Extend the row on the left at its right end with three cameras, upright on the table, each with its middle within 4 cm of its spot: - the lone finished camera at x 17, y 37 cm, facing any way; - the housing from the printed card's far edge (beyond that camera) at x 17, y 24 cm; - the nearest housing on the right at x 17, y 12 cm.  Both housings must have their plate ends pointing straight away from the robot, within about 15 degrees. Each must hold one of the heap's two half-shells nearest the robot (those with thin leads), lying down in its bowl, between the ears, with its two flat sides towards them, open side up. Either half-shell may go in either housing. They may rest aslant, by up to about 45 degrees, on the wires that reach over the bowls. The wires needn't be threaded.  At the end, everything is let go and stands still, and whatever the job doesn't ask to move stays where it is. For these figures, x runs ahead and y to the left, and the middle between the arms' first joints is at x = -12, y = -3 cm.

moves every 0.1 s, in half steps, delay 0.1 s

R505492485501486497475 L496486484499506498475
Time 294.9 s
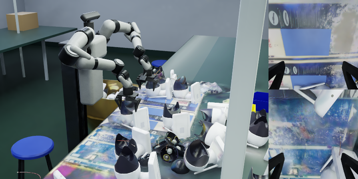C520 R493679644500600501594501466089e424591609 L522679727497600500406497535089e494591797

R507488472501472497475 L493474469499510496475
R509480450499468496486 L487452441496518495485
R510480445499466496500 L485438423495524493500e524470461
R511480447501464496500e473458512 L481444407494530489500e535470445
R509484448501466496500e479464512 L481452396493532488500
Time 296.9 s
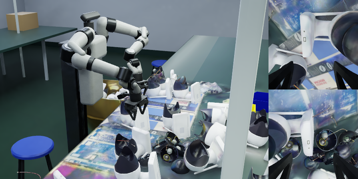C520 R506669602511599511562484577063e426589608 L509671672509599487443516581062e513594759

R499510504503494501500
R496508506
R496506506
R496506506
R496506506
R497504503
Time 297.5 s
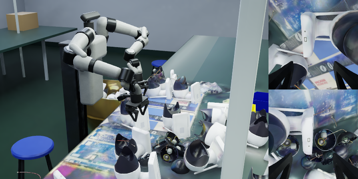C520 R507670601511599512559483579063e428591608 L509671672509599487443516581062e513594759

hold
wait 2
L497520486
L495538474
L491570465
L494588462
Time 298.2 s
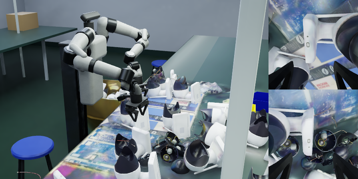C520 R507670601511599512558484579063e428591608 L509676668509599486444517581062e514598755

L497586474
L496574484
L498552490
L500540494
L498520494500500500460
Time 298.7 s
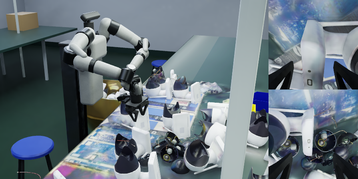C520 R507670601511599512558484579063e428591608 L510694664509599487443516581062e514610748

L499508496500500500460
L497500499500500500460
L500500500500498500471
L501500502500498500473
L500500500500500500473
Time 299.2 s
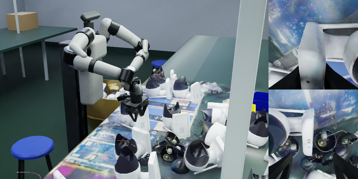C520 R506670601511599512558484579063e428591608 L510696663509599487444516581027e513611748

L500500500500500500473
L499486503
L498472505
L496456508
L500442511
L503448508
L505462507
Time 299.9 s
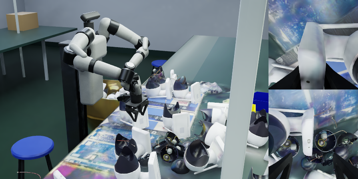C520 R506670601511599512558484579063e428591608 L508689664509599486444517581027e514608749

L503480508
L502490506
L503492503
L503492501
L503492501
L503492501
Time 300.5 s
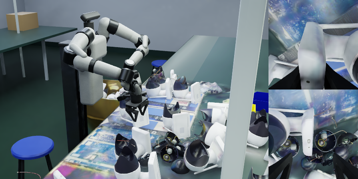C520 R506670601511599512558484580063e428591608 L508686665510599486444517581027e514605750

L503494501
hold
hold
hold
hold
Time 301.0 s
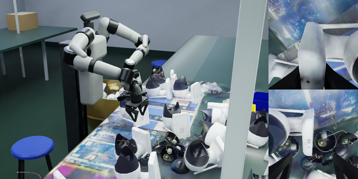C520 R506670601511599512558484580063e428591608 L508685665510599487443516581027e514604751

L510500522500496500490
L520502544500492500490
L540504579500484500490
L551506599500480500490
L556508612502478499490
L555506610499480498490
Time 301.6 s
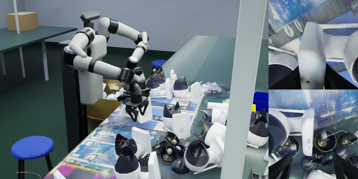C520 R506670601511599512558484580063e428591608 L516685681510599489435515574027e512601764

L549506610498482501490
L549508612498480501490
L551508611500480500490
L549508610500480500490
L547508611498480501490
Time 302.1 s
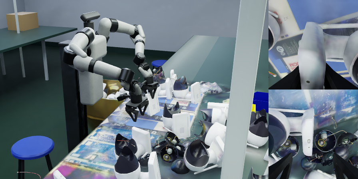C520 R506670601511599512558484580063e428591608 L530685710513599491422516561027e502592786

L549508612498480501490
L550510614500480500490
L551510616502478499490
L548508614500480500490
L547508613500480500490
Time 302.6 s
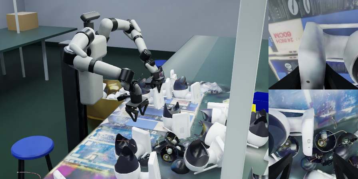C520 R506670601511599512558484580063e428591608 L541686734514599493414516549027e492586797

L548510614500480500490
L547510611500480500490
L541510600500482500490
L537508589499484498490
L526520565498488501490
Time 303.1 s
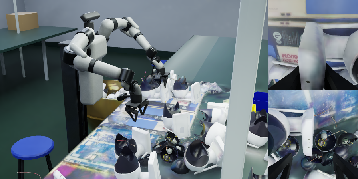C520 R506670601511599512558484580063e428591608 L553687760515599495407516534027e486583801

L518530549498492501490
L504538524
L498540505
L496532495
L499526498
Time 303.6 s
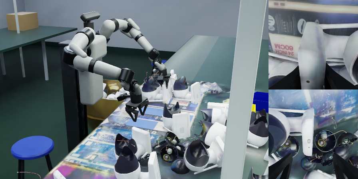C520 R506670601511599512558484580063e428591608 L556693768515599496405515528027e487586801

L500516500500502500525
L502508499499502498525
L502504499499502498523
L498506501500502500505
L496506501
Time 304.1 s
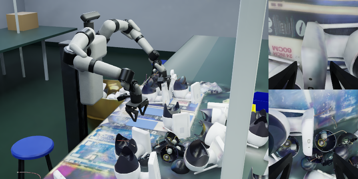C520 R506670601511599512558484580063e428591608 L556695768515599496405515528050e488587801

L496506501
L498506501
L500504500
hold
hold
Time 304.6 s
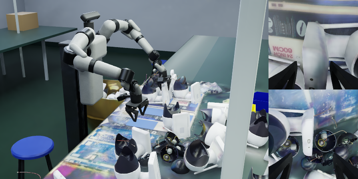C520 R506670601511599512558484580063e428591608 L556695768515599495406516529050e487586801

hold
L496478501
L492456503
L486418503
L487394500
L493400469500508500513
L499418439500516500513
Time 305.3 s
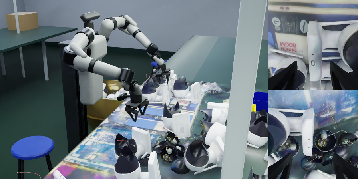C520 R506670601511599512558484580063e428591608 L554680767515599495406516531053e482580802

L502456401500522500508
L513480389500526500500
L512496383500528500500
L512498383500528500500
L513496384500526500500
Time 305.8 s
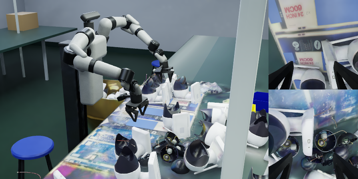C520 R506670601511599512558484580063e428591608 L555672743514599491415516550062e488580798

L514496386501526502500
L513500389503526501500
L514500386501526502500
L510500381499528503500
L509502384501528502500
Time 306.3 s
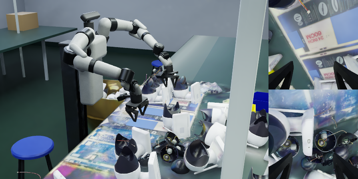C520 R506670601511599512558484580063e428591608 L560671715513599489429517568062e501588787

L504506383501528502500
L505504381501528502500
L506502383501528502500
L506502383501528502500
L504504383501528504500
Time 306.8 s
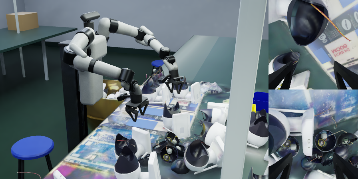C520 R506670601511599512558484580063e428591608 L564671687510598486447517583062e512596769

L504504382499528504500
L502502389499526503500e514540403
L501504397501524502500
L496506425501518504500
L493506447501512504500
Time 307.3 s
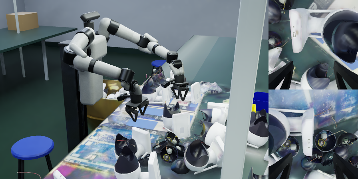C520 R506670601511599512558484580063e428591608 L567670661507598484467517593062e516604747

L496504476
L498504494
L497504503
L499504504
hold
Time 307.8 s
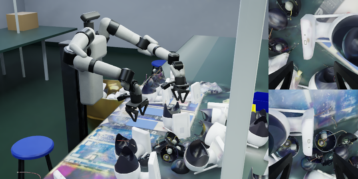C520 R506670601511599512558484580063e428591608 L566671655505599484470517594062e516605740

hold
hold
hold
L498518488
L496538476
L491570463
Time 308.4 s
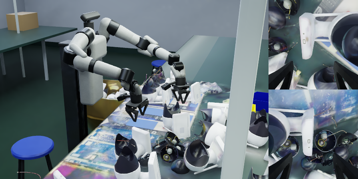C520 R506670601511599512558484580063e428591608 L567673655505599485470516594062e515606738

L487588454
L491586463
L489574470
L494550479
L494536483
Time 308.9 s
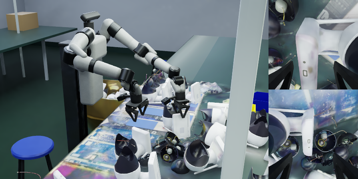C520 R506670601511599512558484580063e428591608 L567692650505599486469515594062e512614725

L496516484497500499460
L496506489497500499460
L499498492497500499460
L501500497500500500471
L501500497500500500474
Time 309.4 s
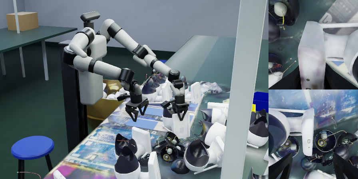C520 R506670601511599512558484580063e428591608 L566695648505599485470516594027e511615721

L499500498500500500474
L499500498500500500474
L498486501
L499470503
L502454510
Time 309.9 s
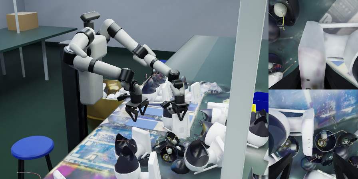C520 R506670601511599512558484580063e428591608 L565695648504599485470516594027e511614722

L509438514
L514440508
L513454506
L508474504
L507484502
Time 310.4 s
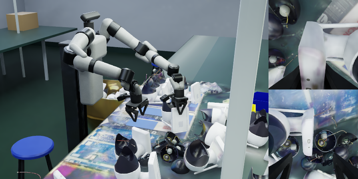C520 R506670601511599512558484580063e428591608 L565687650504599485470515594027e513611729

L506488500
L506488498
L506488498
L506486498
L505490496
L503494497
hold
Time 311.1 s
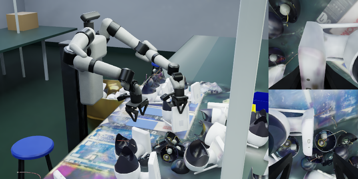C520 R506670601511599512558484580063e429592608 L565685650505599485470515594027e513611730

hold
hold
R507518489508498510500 L494498524500492500490
R511536477516496520500 L488500549500486500490
R517570488517496517500 L483506593500476500490
R517592511516494513500 L489510621500466500490
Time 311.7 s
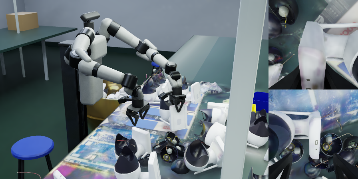C520 R507675597502598518559484579063e436598608 L562684654505599485464516592027e514610738

R504598524510496509500 L487510634502462499490
R497588527506500504500 L487506633501462497490
R499558520 L482502626499464498490
R498540507 L482504626499464498490
R504518505499500498460e506502504 L481506628499464498490
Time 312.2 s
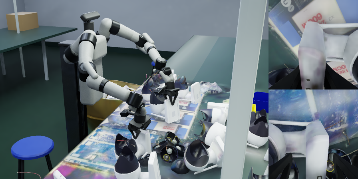C520 R506695601496597524558483579063e445613611 L556686687510599488436516575027e512603767

R507504502499500498460e508492504 L478506627500464500490
R508496497499500498460 L476506628500462500490
R509492495499502498471 L478506625500462500490
R506492493499502498473 L476508626500464500490
R504492494499500498473 L474512627500464500490
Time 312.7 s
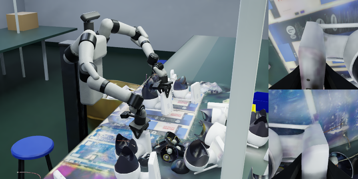C520 R507697602495597524558483580028e445613611 L551686713514599491418516555027e504596785

R503494497499500498473 L472512617503466501490
R505496496 L471514608503470501490
R501478497e502472499 L478522580500478500490
R498460494e499458498 L482530562500482500490
R497434486 L485538535501490502490
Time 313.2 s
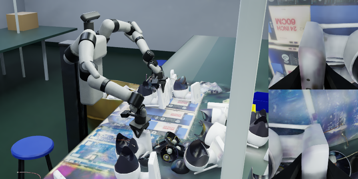C520 R507695603495597525558482580028e445611611 L546688737517598495407517534027e494590796

R496420478 L488540515
R494436479 L493534505
R493456486 L496528501
R492482495 L496518499498500501525
R490496495 L496510501500500500525
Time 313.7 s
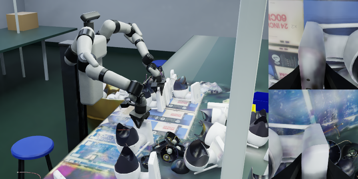C520 R508681600498597524558481579028e444601611 L544694739515599495406516531028e494593797

R492502495 L499506503500500500523
R492502496 L496508501500500500506
R490502497 L496506501
R492500496 L496506501
R497500497 L497506503
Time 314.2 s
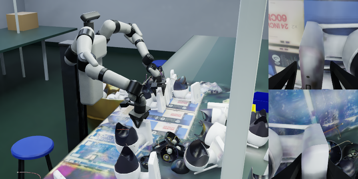C520 R507680600497597524558482579028e444600611 L544694739515599495406516531051e494593797

L497506503
L499504503
hold
hold
hold
R505502526500508500490 L496476501
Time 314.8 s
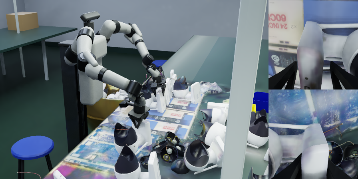C520 R506680599497597524558483579028e443599611 L544695739516599495406516531051e494593797

R512504551500516500490 L492452503
R522502584500526500490 L488416509
R528498594497534499490 L492390514
R530494606499536496490 L506386538501500504538
R527498609499536498490 L517396558502500506538
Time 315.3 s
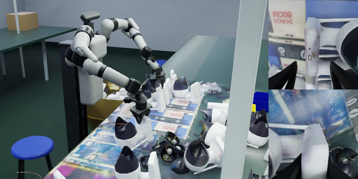C520 R511683622502597525575482564028e438593611 L542677742514599495407515533064e486583800

R526500607497538499490 L535416579503500508525
R528500611499538498490 L547432589503500508506
R529502613500536500490 L550446597503500509500
R529504615500536500490 L549448593504502511500
R531504625502534499490 L550446590502502510500
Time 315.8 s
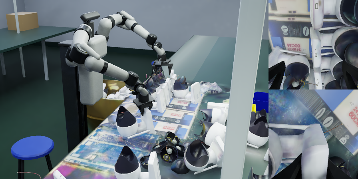C520 R517684645509597521591483538028e438591612 L552662761508600498407509535088e477574803

R530502629503532497490 L547446589502502510500
R531504627501534497490 L544452584502502510500
R529508632502534499490 L541456577502502510500
R529508636504532499490 L527474550502502510500
R527506637503532497490 L515486531499502509500
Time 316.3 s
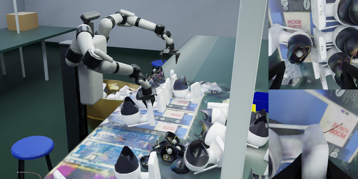C520 R525686676516598516599484503028e455602620 L566648785502600501407502536088e478573803

R528504635503532497490 L503496509498504505500
R527504637504532499490
R526504625504530499490 L495500493
R521504616504528499490 L497500492
R516514590504520499490 L496500495
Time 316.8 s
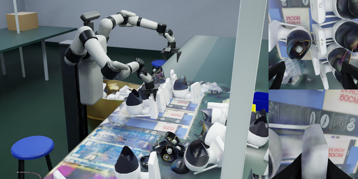C520 R531687702520597511596483477028e471618635 L567648787501600500407501537088e480573803

R513522570504514499490 L496500495
R507528536501508497490
R507526512501504496490
R503522503
R503520503
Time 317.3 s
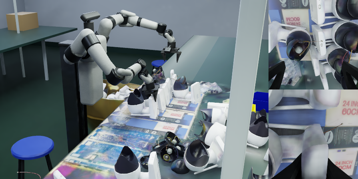C520 R532694712521597511593484468028e476629646 L567648786500600500407500537088e480573803

R503510503499500498525
R504502505499500498525e503496503
R503496508501500497523
R504498505501500496505
R501500502
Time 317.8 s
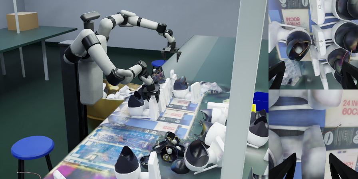C520 R533695712521597511593483467051e476630646 L567648786500600500407500537088e480573803

hold
hold
hold
hold
hold
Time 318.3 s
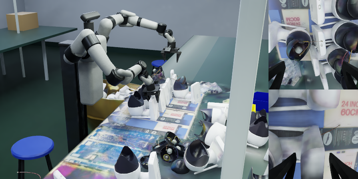C520 R533695712523597511593482467051e475630646 L567648786500600500407500537088e480573803

hold
R494478496
R487454494
R485420482499502503500
R484400468
R499418434498514507477
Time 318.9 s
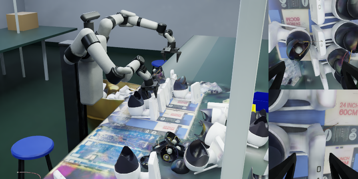C520 R530681711523597511593482468051e475625642 L567648786500600500407500537088e480573803

R509452403498524513477
R523496377498530518488
R526518378499530520500e480460458
R531526382498532518500e486462469
R537520380497532514500
